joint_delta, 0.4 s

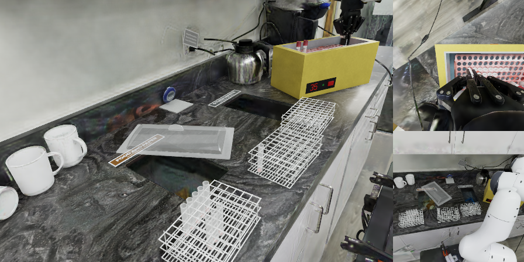R joints -21 32 -27 -86 15 113 -30, 514 -466 166, -2 0 -100, 37 93 -1, 12. Camera 105 671 414, 66 -57 -49, -68 -73 -7

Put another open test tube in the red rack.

R504493501475504521496488
